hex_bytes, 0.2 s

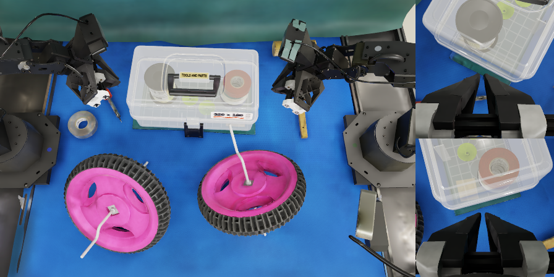R 152 645 371, -56 80 20, 32 0 95, 4. L -220 645 391, 54 80 25, 41 0 -91, 4. Camera 805, -1 93 35, 100 1 0

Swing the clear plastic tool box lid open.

7BB7FD9377DF7FD80EF0978281A910800800800F3B
